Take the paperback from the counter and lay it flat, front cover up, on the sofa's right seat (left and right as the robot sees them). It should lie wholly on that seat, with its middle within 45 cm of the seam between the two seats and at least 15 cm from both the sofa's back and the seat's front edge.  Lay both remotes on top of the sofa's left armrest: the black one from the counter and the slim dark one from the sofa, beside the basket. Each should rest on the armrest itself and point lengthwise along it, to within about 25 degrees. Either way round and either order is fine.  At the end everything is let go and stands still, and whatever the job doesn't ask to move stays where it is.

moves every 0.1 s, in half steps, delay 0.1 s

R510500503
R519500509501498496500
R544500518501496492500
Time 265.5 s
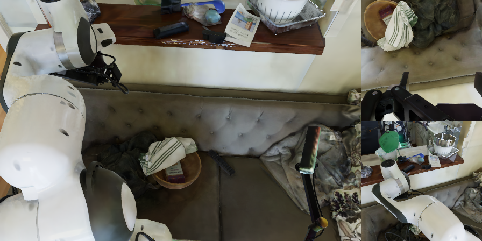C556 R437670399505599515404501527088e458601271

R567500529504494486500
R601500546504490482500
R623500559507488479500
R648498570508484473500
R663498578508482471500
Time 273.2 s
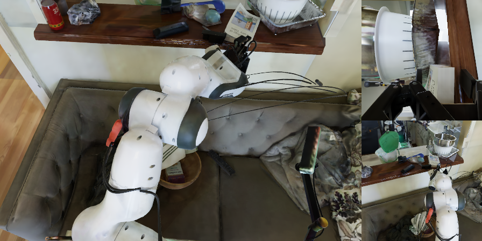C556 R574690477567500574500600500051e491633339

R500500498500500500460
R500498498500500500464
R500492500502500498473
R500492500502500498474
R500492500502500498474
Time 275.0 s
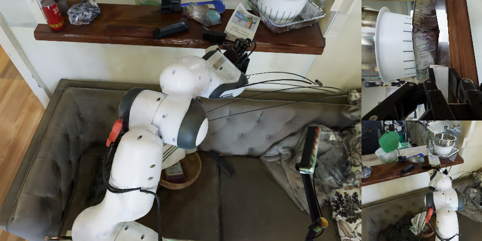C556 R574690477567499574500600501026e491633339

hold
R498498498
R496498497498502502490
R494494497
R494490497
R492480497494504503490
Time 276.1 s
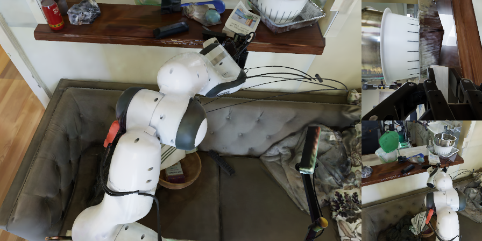C556 R572684477570506571497600494026e490630337

R480434501476504511490
R477436493479504509490
R474440470485504506490
R468444449489504505490
R469456413493508505490
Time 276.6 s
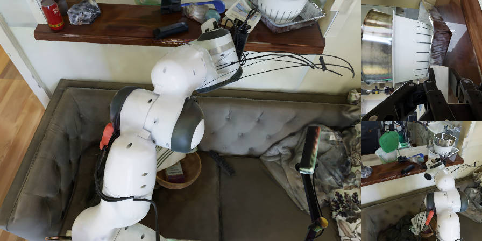C556 R570672475573518566491598483026e487624332

R471464385493512505490
R477474354496518503490
R482478332496524503490
R484486316497526504490
R485488306499528504490
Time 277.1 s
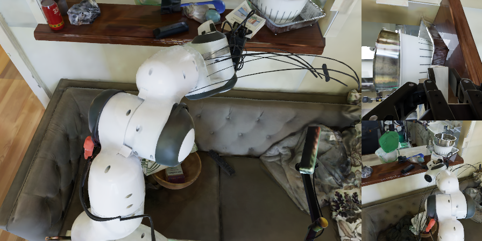C556 R567666455577520560490598481026e481612318

R487502311499530506490
R488514319501534508490
R489546341502538512490
R492574362502540516490
R498610391503544521490
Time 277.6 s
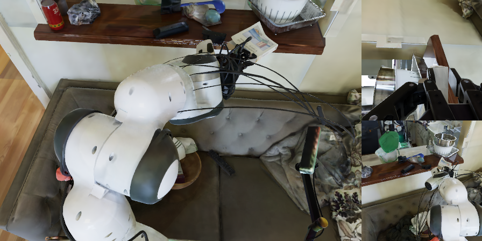C556 R567669424587522544484597483026e474603300

R503636414503548525490
R507652432505550527490
R511662447505552527490
R514668455505552527490
R517670460505552527490
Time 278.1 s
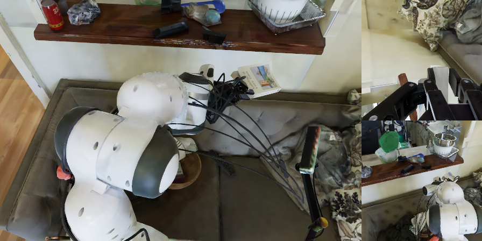C556 R567696405592536517465593491026e475605303

R521664462505550525490
R527658463503550523490
R538648455502548518490
R547642446500546516490
R559632433498542512490
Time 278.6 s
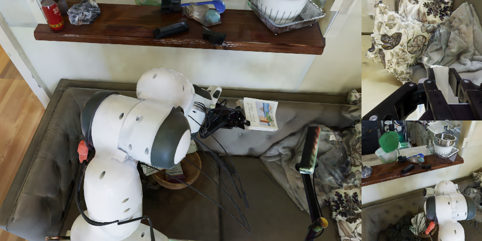C556 R568728392586551489449586504026e480612319

R564626424497538508490
R568620416495536505490
R568618412495536505490
R568618412495536505490
R568620414495534505490
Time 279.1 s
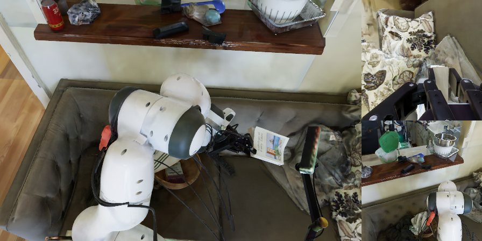C556 R577751372578554468446584512026e490622329

R568622414495534505490
R568624414495532505490
R570626414497532506490
R570628414497532506490
R568628424497530504490e559616542
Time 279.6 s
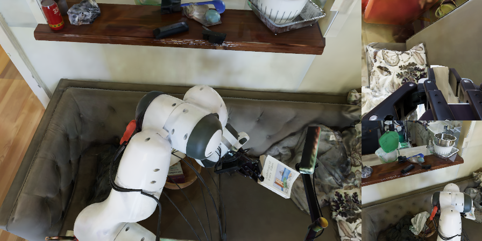C556 R586772351567555450446582518026e501636336

R567630432499526504490e556622538
R563630452500520502490
R559628467500514500490
R554626485502508498490
R551624495
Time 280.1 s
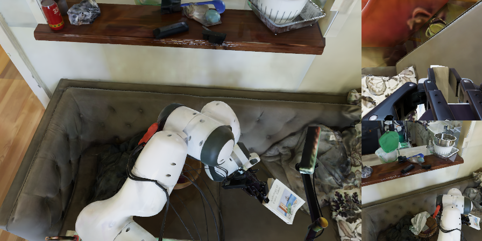C556 R594794337558555440446581523026e511654340

R546614502
R542606503
R537592507
R533580508
R527566512
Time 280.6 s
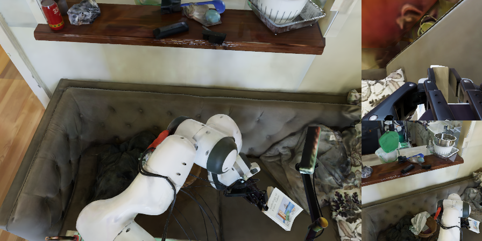C556 R597812335557555439446581523026e515670342

R523554511
R517546510
R515542510
R511542508502502498514
R509544507
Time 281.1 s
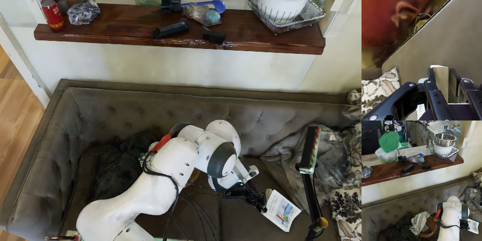C556 R598819335558555439447582523026e516679342

R506554503502502500514
R502564502502502500506
R500570502502502500505
R497574506502502500505
R499576506502502500509
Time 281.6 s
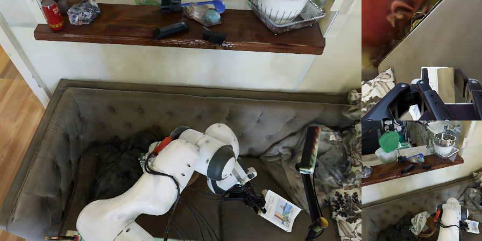C556 R597826335558555439447582524043e516684342

R499576508502502500505
R503576506502502498509
R503576504500502498505
R506568503500502498507
R506562503
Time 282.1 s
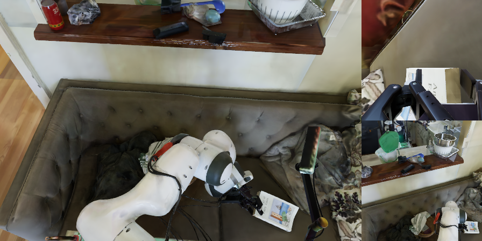C556 R595837336558555440447581524055e516694341

R508550501
R508540501
R510528501
R508520501
R508516499
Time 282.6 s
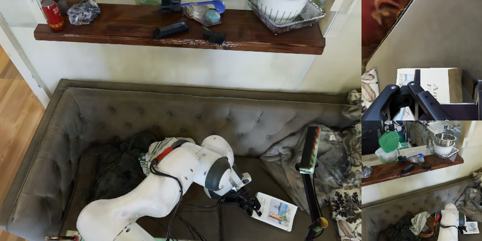C556 R595842336558555440448582524059e515701340

R506514499
R504514497
R504514497
R504512497
R504510499
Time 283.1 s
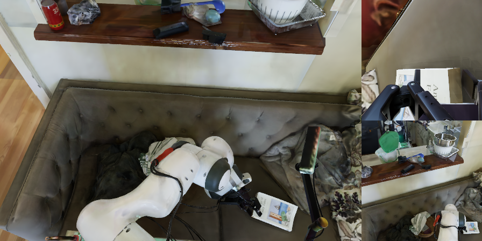C556 R595843336557555440448582525059e515702340

R504504501
R504500501
R504496501
R504496501
R502496498
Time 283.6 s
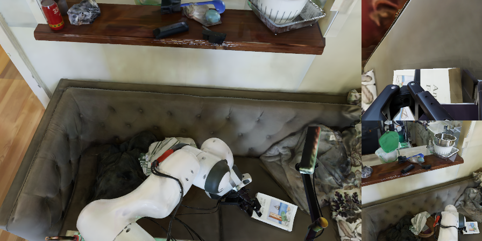C556 R596845336557555439448581525059e515704339

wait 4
R494498503
R489498505
R479498509
R468496514
R453492518
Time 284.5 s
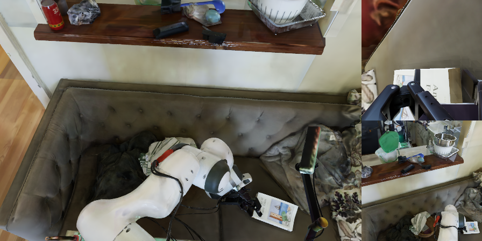C556 R596845337557555439448582524059e515704340

R445486519
R439462518
R437442516
R439416516504508501500
R439398518506512501500
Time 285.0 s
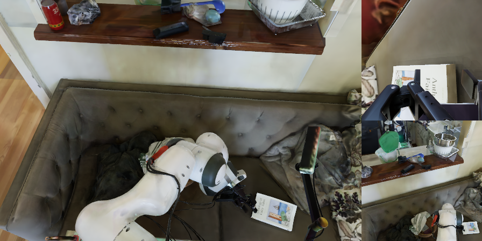C556 R590841341559554440448582523059e512700343

R446404525516526502500
R449418534524538503500
R456444545532554504505
R463468552540564505505
R472486559544570504505
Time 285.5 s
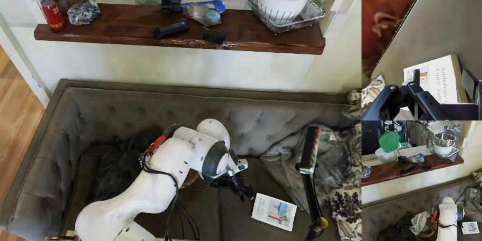C556 R584828349547561436454578541062e512685345

R481498564546572502500
R487502569546574502500
R488504573546576502500
R488504577546576502500
R490504579544576502500
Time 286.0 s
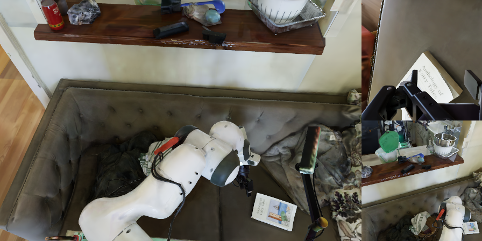C556 R582826361518580443479560577066e520682339

R490504579544576502500
R489506581544576500500
R491508584544576500505
R493510586546574500505
R492510588546574500505
